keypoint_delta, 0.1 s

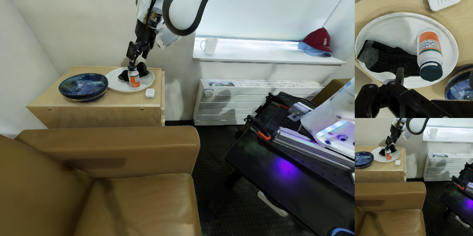R -159 243 562, -40 90 17, -39 0 -92, 88. Camera 353, 4 72 69, 100 -5 0

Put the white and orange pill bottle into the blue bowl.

R498496501491497503494498502
